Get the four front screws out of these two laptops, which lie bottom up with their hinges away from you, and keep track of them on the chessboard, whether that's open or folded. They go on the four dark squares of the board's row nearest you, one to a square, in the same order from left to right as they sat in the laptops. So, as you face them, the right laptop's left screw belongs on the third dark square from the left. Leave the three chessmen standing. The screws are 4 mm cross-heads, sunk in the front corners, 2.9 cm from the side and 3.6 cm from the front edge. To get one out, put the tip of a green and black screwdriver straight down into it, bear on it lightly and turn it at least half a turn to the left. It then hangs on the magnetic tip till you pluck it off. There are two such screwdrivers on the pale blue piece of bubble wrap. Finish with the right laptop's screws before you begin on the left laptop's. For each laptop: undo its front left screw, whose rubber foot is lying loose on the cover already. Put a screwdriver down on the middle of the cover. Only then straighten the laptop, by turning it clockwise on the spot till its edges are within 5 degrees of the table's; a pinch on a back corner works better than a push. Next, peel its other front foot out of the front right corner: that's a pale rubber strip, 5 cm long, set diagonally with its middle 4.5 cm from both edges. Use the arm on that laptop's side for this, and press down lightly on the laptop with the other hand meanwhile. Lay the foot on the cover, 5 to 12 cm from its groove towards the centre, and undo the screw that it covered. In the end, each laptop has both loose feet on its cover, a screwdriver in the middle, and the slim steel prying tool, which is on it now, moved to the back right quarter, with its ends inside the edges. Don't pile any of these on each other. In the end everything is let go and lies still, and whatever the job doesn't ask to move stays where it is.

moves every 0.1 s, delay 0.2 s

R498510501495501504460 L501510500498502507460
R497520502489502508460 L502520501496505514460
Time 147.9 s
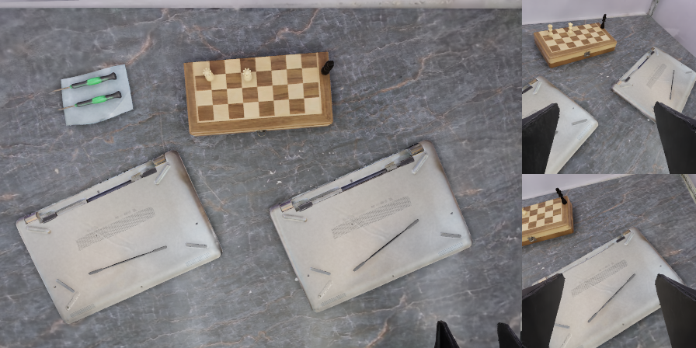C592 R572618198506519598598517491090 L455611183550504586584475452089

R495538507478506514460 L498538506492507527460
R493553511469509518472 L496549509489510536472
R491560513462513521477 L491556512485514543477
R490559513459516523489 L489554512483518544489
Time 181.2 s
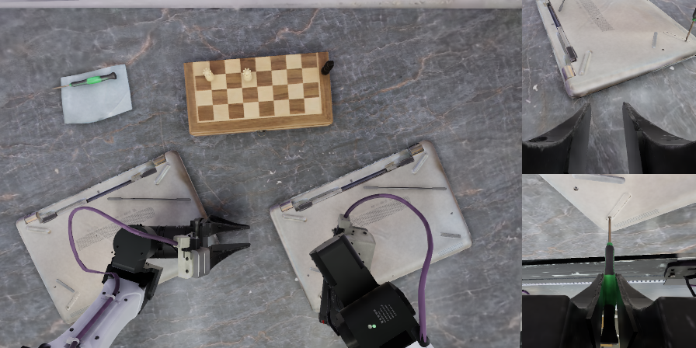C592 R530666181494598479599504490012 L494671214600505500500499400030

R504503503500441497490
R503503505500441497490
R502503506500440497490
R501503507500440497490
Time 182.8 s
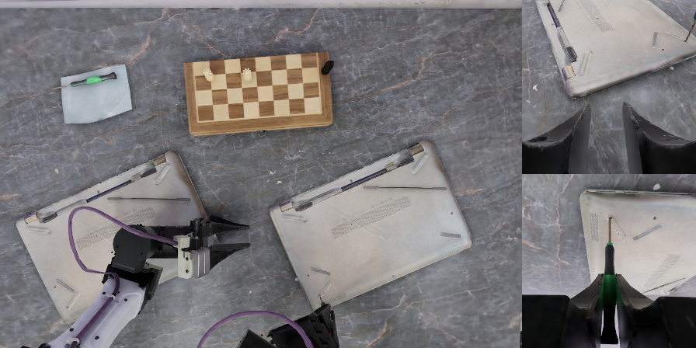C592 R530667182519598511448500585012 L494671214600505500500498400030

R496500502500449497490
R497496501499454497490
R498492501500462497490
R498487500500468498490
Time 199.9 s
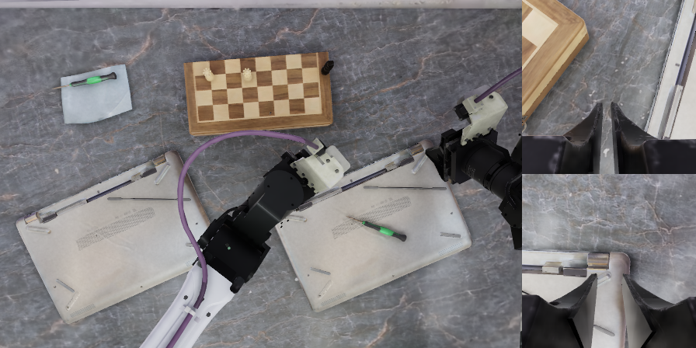C592 R581673259472580553591505541026 L523668247562559552565498424008

R490500503501499504500 L550469435512509483500
R489499504501498504500 L550468434512509482500
R489499504502498504500 L549469434512508482500
R489499504502498504500 L545471436510508482500
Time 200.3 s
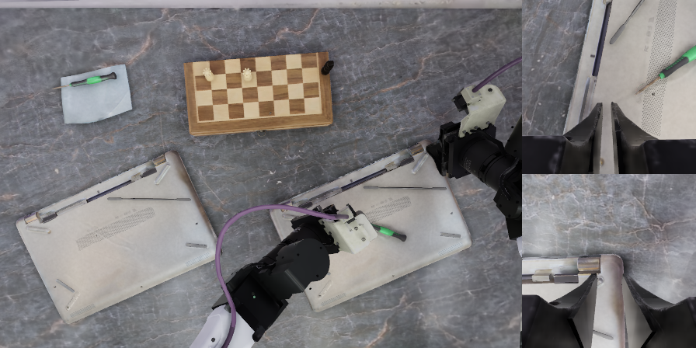C592 R583675259477582552593504536026 L538671222573550547555499416008

R488498504502498504500 L541473439509508483500
R489498504502498504500 L531476453506506487500
R490499504502498504500 L523479466504505490500
R493499503502498503500 L514481483503502493500
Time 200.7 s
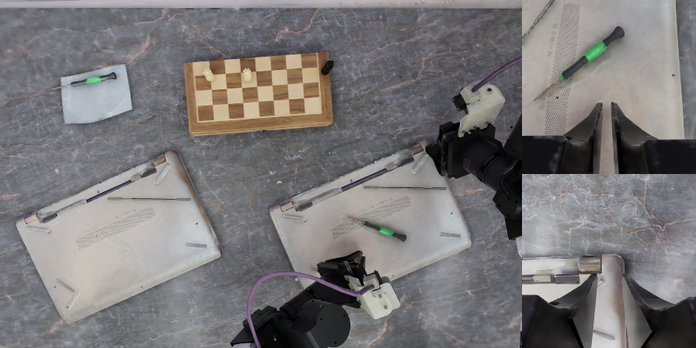C592 R582675259476582552593505536026 L551671200582540540544500410008

R497500503501499502500 L507484494502500494500
L504486499501499496500
L504487499501499496500
L504487499501500496500
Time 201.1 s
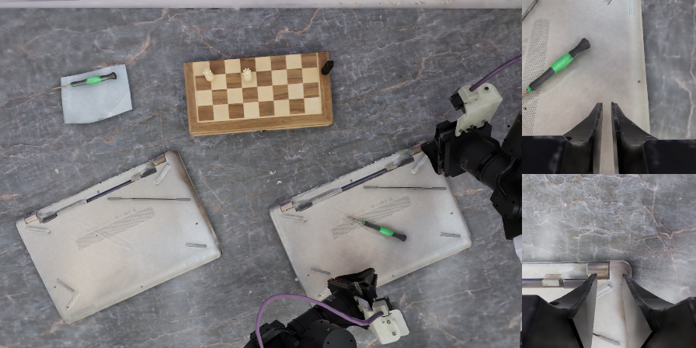C592 R580675260473581552593507537026 L553670197584537539542500409008

L504487498501500496500
R501498500 L504488498500500497500
R501498500 L503490498
R501498500 L502491498
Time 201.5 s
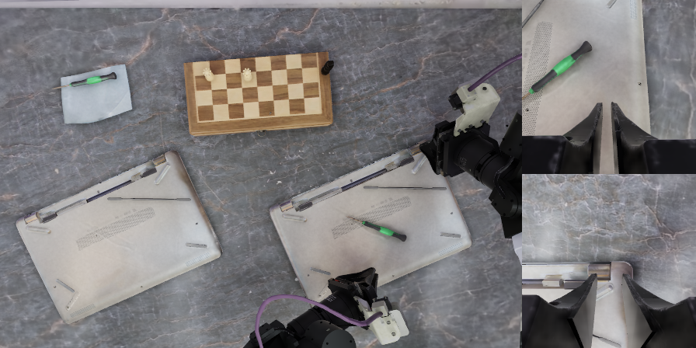C592 R579676260473581552593508537026 L554669197585535540543500410008

R501498500 L501491499
R501498500 L501492500
R501498500 L501494501
R501498500
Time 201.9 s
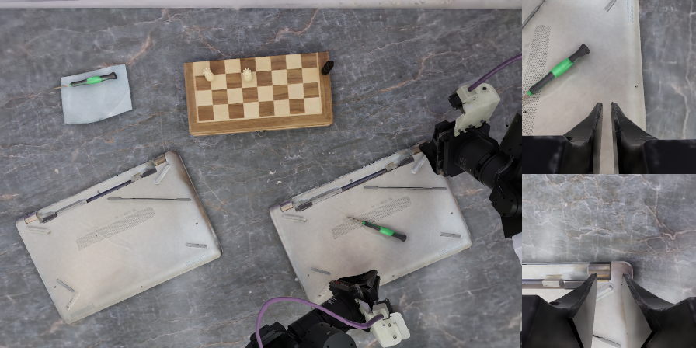C592 R579676260473581552593508537026 L554668196585534540543499410008

R501498500
R501498500
R501498500501500500538
R501498501501500500538
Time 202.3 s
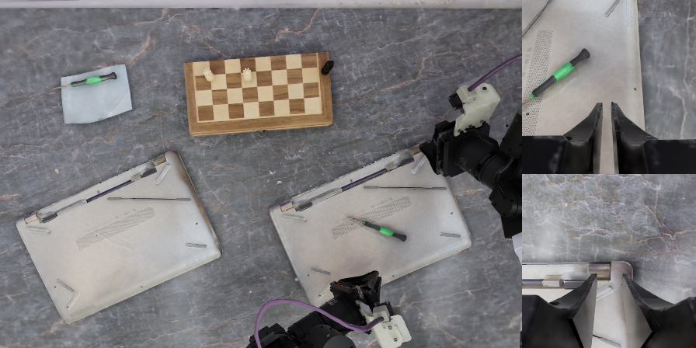C592 R579676260473581552593508537026 L554666196585533540543499410008

R501499502501500500527
R501501502
R501506503
R501510503502500500500
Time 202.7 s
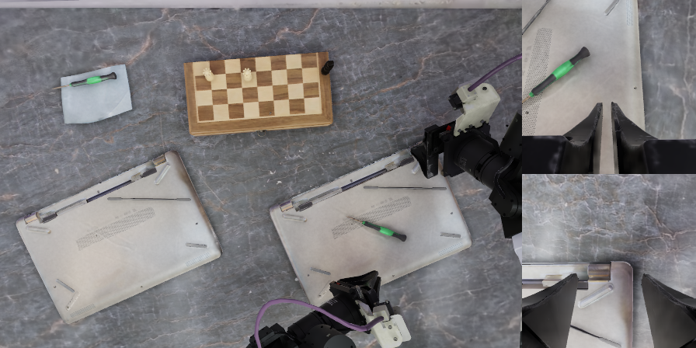C592 R579675260473581552593507537063 L554667196585534540543499410008

R501515503
R501520501
R500526496
R500529493497500501500
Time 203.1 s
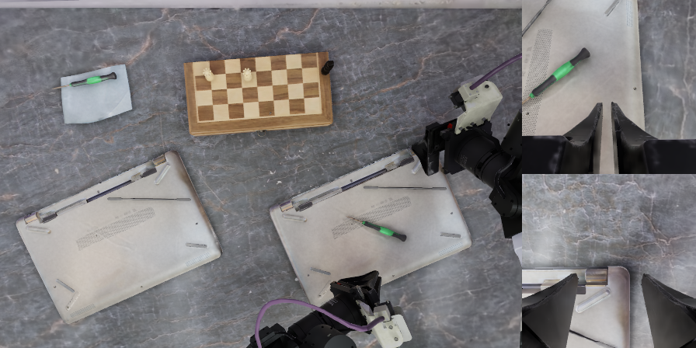C592 R580675262473579555593506537063 L554666196585534540543499410008

R500528492496500501500
R500524493496500501500
R500520493496500501500
R500518492497500501500
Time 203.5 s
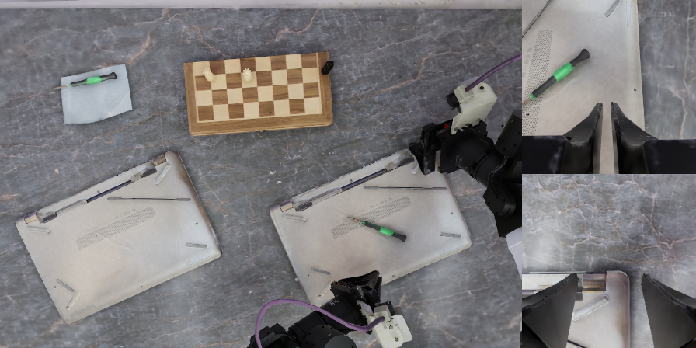C592 R580678262473579555593506537063 L554666196585534540543499410008

R500517492497500501500
R500517492497500500500
R500516492497500501500
R500514493497500501500
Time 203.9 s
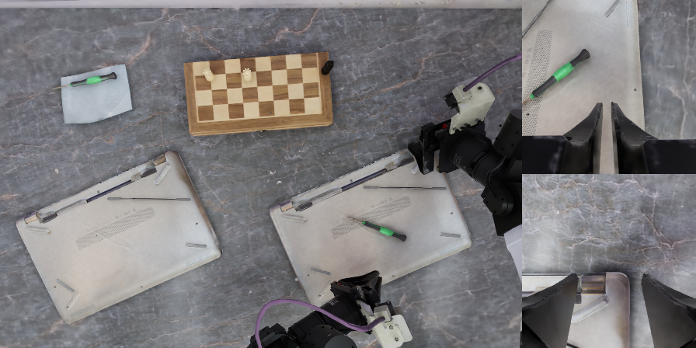C592 R580679262473579555593506537063 L554666196585534540543499410008

R500510496
R500504498
hold
hold
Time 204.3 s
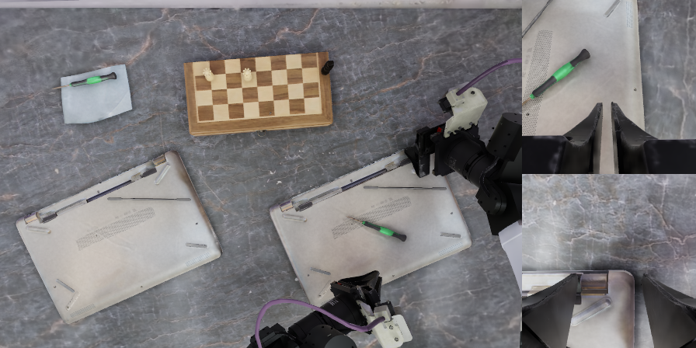C592 R579683260473581552593507537063 L554666196585534540543499410008

hold
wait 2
R499499500500499500460
R500499500500499499460
R500499500500500499460
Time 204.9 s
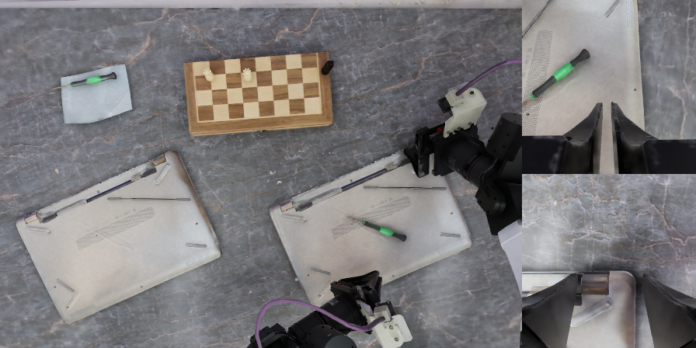C592 R579683260472581552592508537058 L554666196585534540543499410008

R501499500500500499460
R501499500500500499460
R501499500500500499460
R506499499500503499490
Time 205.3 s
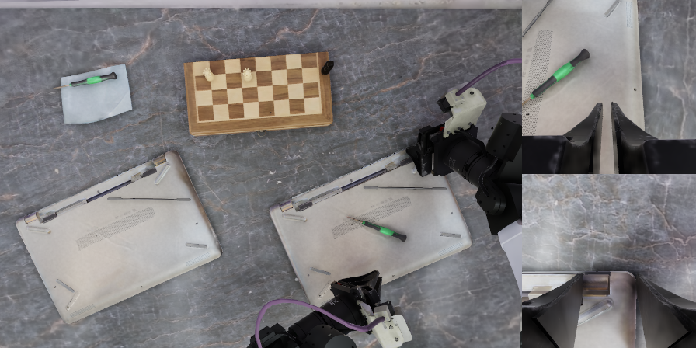C592 R579683260472580552592508538052 L554666196585534540543499410008

R510498497501507499490
R514499495501510499490
R516499492500512499490
R519499490499514500490
R521499488498515500490
R522499486498517500490
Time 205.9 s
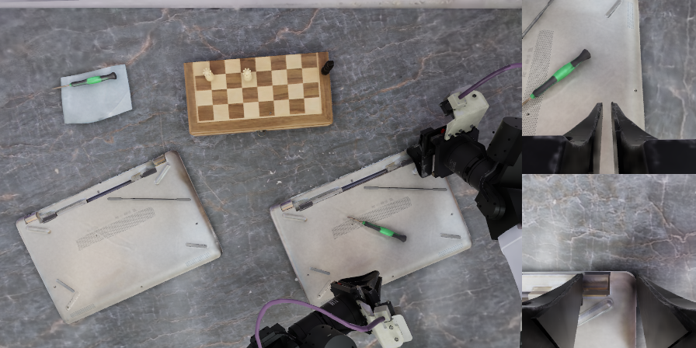C592 R580683260473579555593508535052 L554666196585534540543499410008

R522499486498517500490
R520499486498517500490
R518499487498516500490
R516499488498515500490
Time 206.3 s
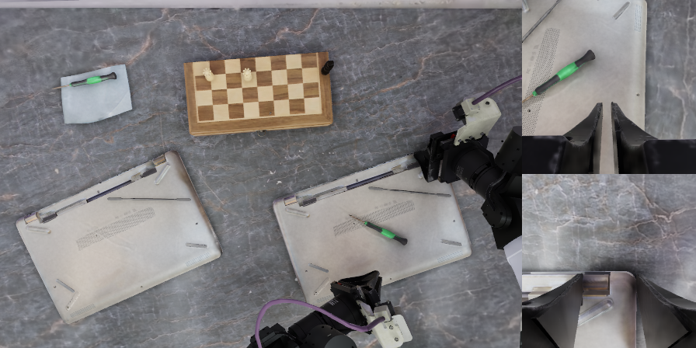C592 R584683257477579557596508528052 L554666196585534540543499410008

R515500488497514500490
R514500487497513500490
R514500486497513500490
R513500487497512500490
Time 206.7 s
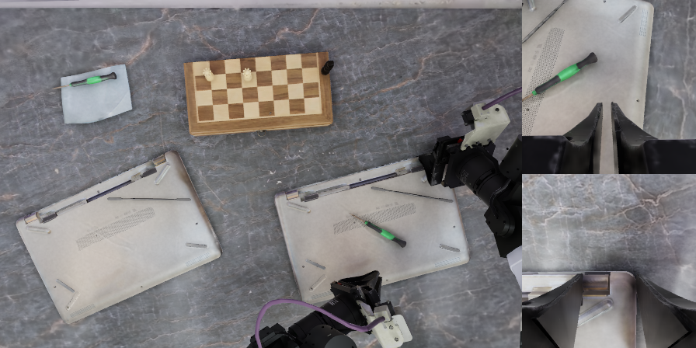C592 R586683255481579558597508522052 L554666196585534540543499410008

R511500489497511500490
R509500491497509500490
R508500492497509500490
R508500492497508500490
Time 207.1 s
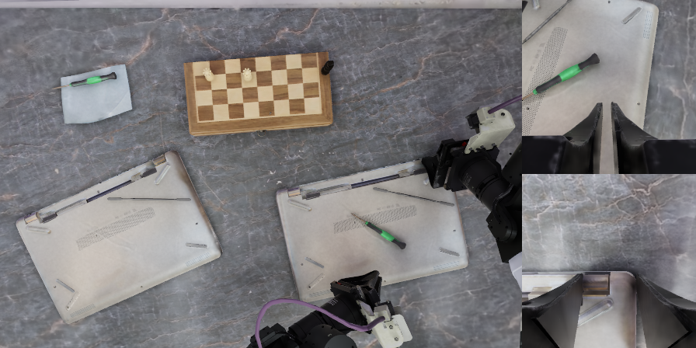C592 R588683254483579559598508518052 L554666196585534540543499410008

R508500492497508500490
R507500493497508500490
R505500495498506500490
R503500496498503500490
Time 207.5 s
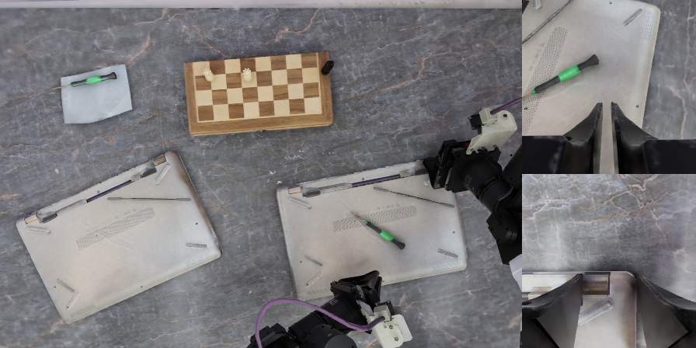C592 R589683253485579559599507515052 L554666196585534540543499410008

R501500497
R500499498
hold
hold
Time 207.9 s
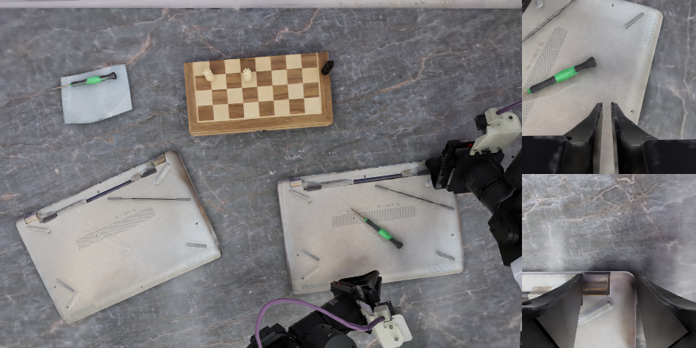C592 R590683252488580559599508510052 L554666196585534540543499410008

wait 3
R502499498500502500490
R504499495500504500490
R506499493500505500490
R505500493500505500490
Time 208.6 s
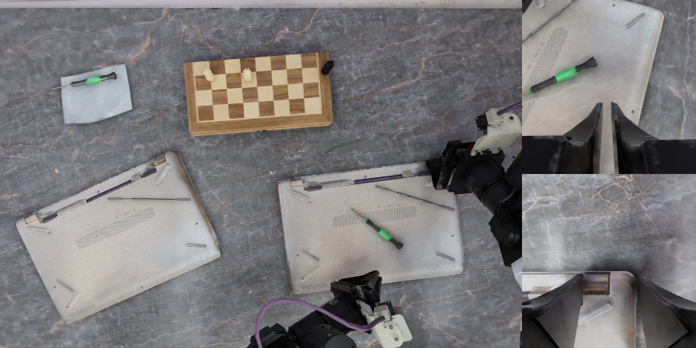C592 R591683252488581558599508509052 L554666196585534540543499410008

R505500494501505500490
R505500495501506500490
R506500494502507500490
R506500495502507500490
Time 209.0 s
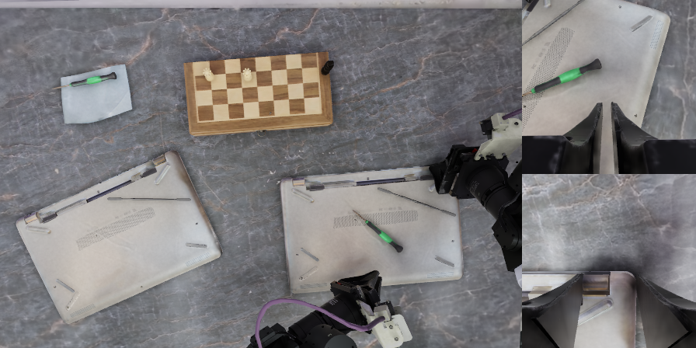C592 R593683249491582557600508506052 L554666196585534540543499410008

R504500498502505500490
R503500502503504500490
R502500504503503500490
R501500505503502500490
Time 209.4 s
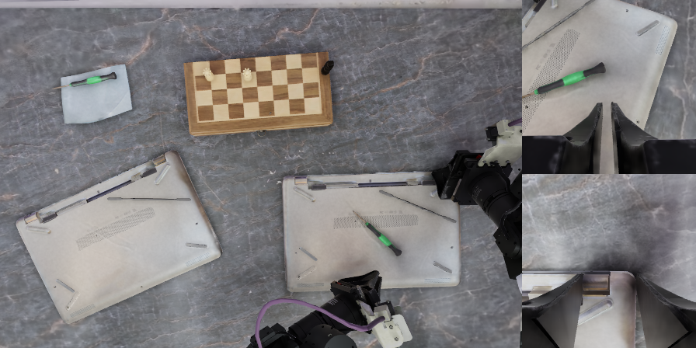C592 R594683246493582557600508501052 L554666196585534540543499410008

R501500505503502500490
R501500505503502500490
R501500505503502500490
R501499505503501500490
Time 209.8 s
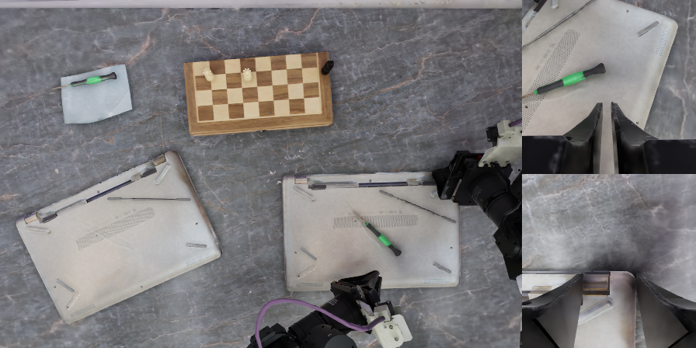C592 R594684246493582557600508500052 L554666196585534540543499410008

R501499506
R501499505
R501499505
R501499505
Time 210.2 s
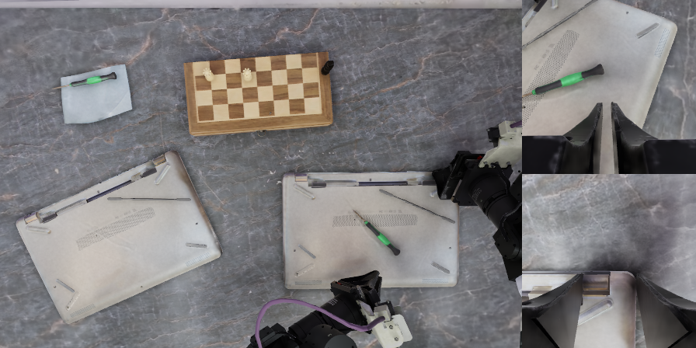C592 R594684246494582557600508499052 L554666196585534540543499410008

R501499505
R500499505
R500500504
R500499504
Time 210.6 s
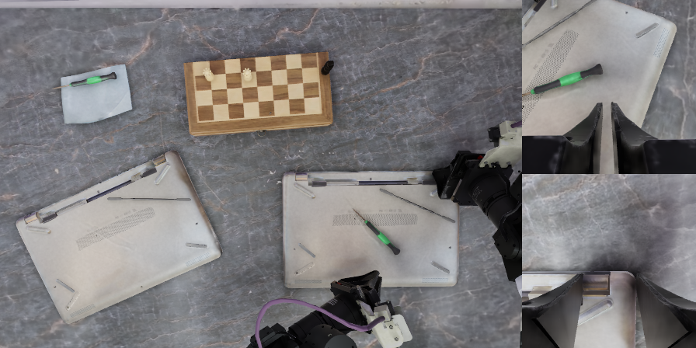C592 R594684246494581558600508498052 L554666196585534540543499410008

R500499504501499500516 L500500499500500500492
R500499504501499500516 L500500499500500500492
R500499504501499500515
hold
R498504496497499500500
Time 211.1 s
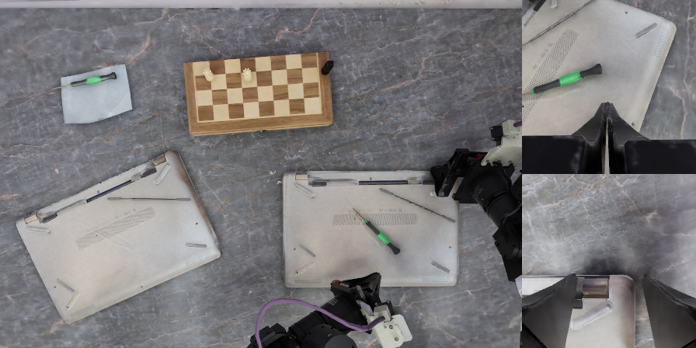C592 R595683248495580560600508498066 L555666196585534540543499410000

R498504495497499500500
R498502495497499500500
R498501495497499500500 L499502498501500499500
R499501496 L499504497
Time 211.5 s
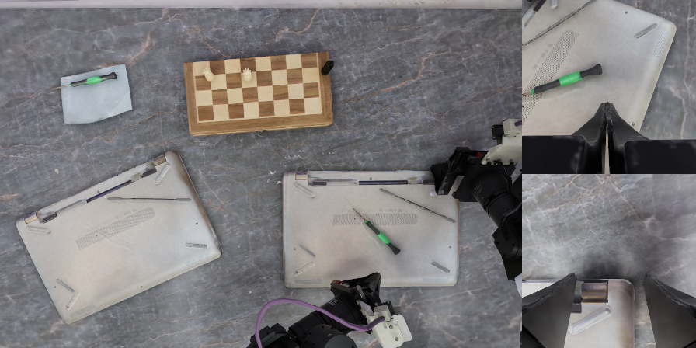C592 R595683249495579561600508498067 L555666196585534540543499410000

R499500497 L497511495501501499500
L495520492
R500496500500499499500 L492527491499501503500
R500494498499499499500 L491530490498501505500
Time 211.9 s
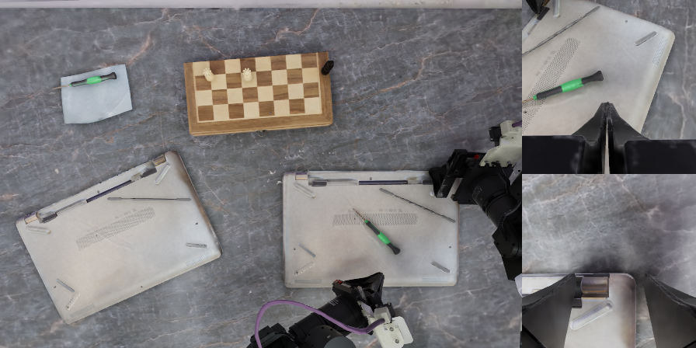C592 R595684247495581558600508497067 L555665197586529541543499410000

R500487497 L493522491498501504500
R500480496498499500500 L494516493499501503500
R499473493498496498500 L494513493
R499467490498492496500 L493514493499501503500
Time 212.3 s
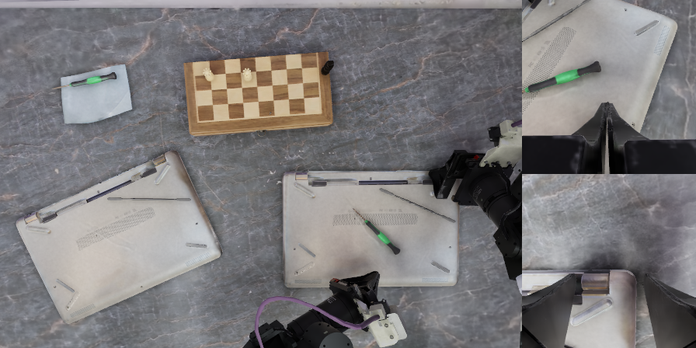C592 R594684246494582556600509498067 L555669196586531540543499410000

R496467472494482491500 L493515493499501503500
R494467457490472486500 L493515493499501504500
R490472439485461483500 L494513494499501504500
R488479426480453480500 L497507496
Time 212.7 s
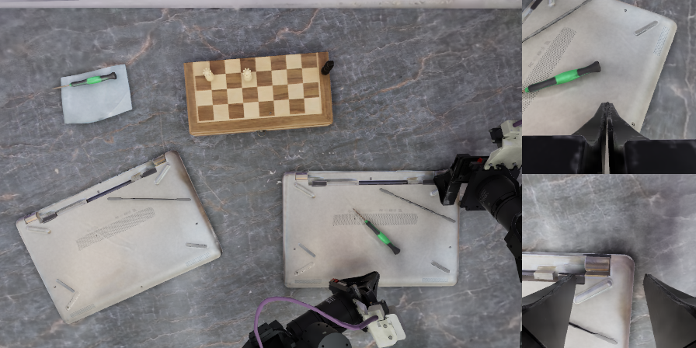C592 R594678242493586551600505506067 L554670196586531540543499410000

R484489419477449481500 L498504498
R483499413473447482500 L498503499
R484509413472449485500 L498503500
R486512417472452487500 L499502500
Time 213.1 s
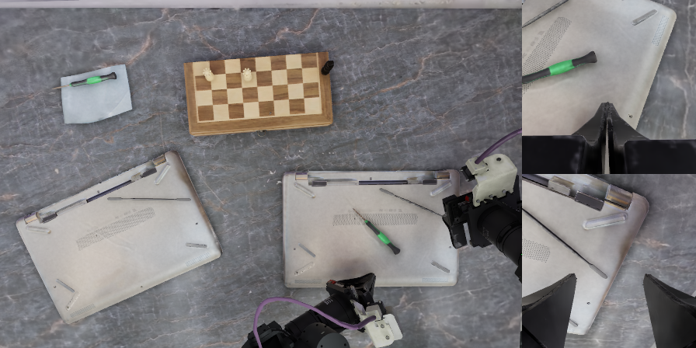C592 R593670225492593536589490544067 L554672194586533540542499409000

R488515432477461491500
R490517446482470494500
R493515464489482497500
R495513475493490498500
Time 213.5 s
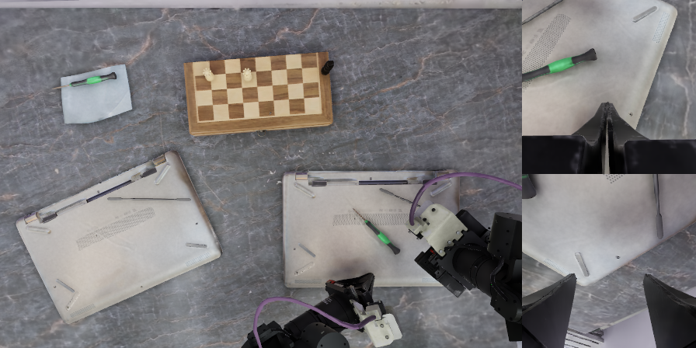C592 R589674205494599512561494579067 L553672194586534539542500409000

R496507484496495499500
R497503488498497500500
R497502490
R497502490
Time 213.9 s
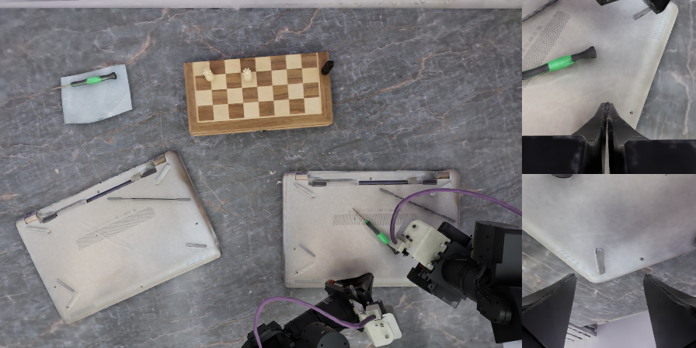C592 R589677200495600504552499585067 L553673194585534539542500409000

R497502490
R497502490
R497501491
R498501494
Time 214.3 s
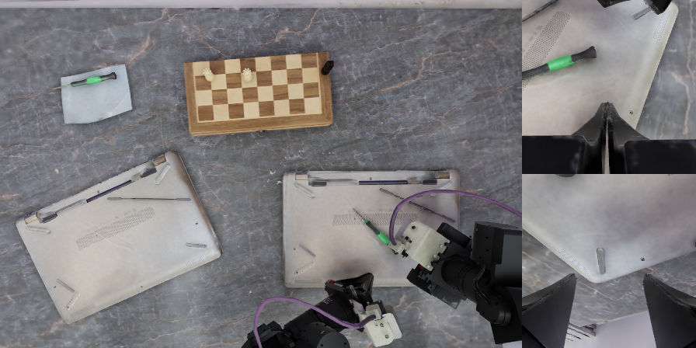C592 R589677199495600504552499586067 L553673194585534539542500409000

R498501497
R499501498
hold
hold
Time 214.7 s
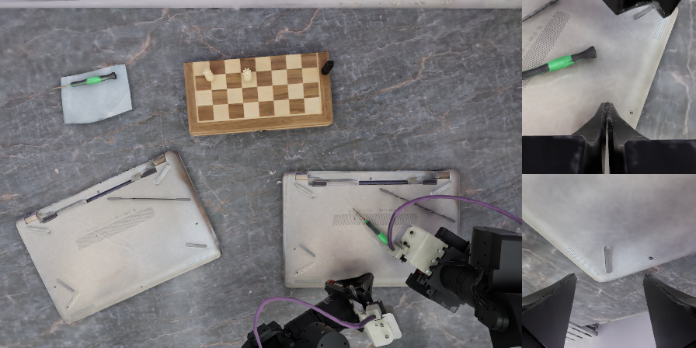C592 R588677198495600504551499586067 L553673194585534539542500409000

hold
R500503501500500500460 L501499501500500498500
R500505502500501500460 L502500501
R500510502500501500466 L502504501
R500514503501501500494 L502508502
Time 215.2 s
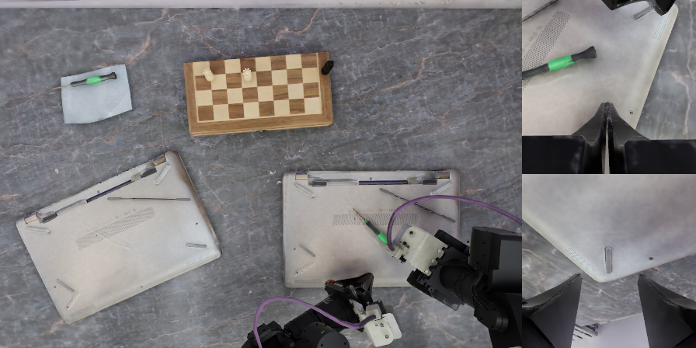C592 R588677198495600504551499586042 L553673194585534539542500409000

R500517503 L501511502
R500517503500501500500 L500512502
R500514503499501500500 L500510501
R500512502 L500509501
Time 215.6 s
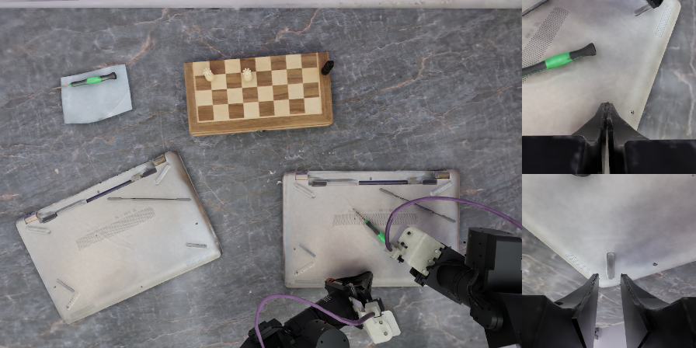C592 R588680197495600504551499586023 L553675194585534539542500409000

R500509501 L499508501
R499507501 L498508500
R500506501 L497506500
R500505502 L497506500
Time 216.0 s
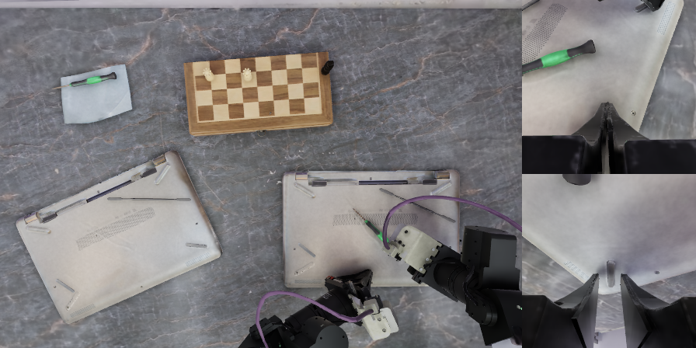C592 R588682197495600504551499586023 L554677195586533540542500409000

R500505501 L496506500
R500505501 L496507500
R500504501 L496507500
R500503500 L496507500
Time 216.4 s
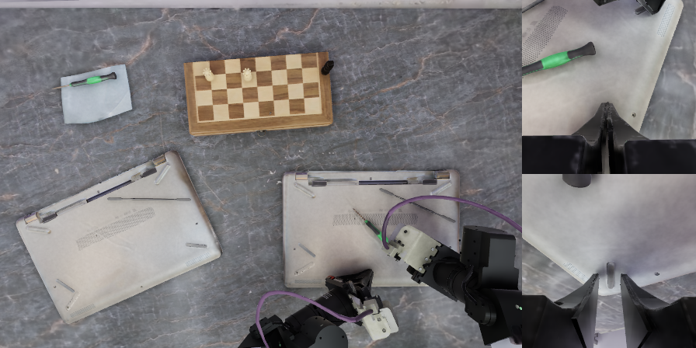C592 R588682197495600504551499586023 L554677195586532540542500409000

L496506500
L497506500
L497506499
L498506498
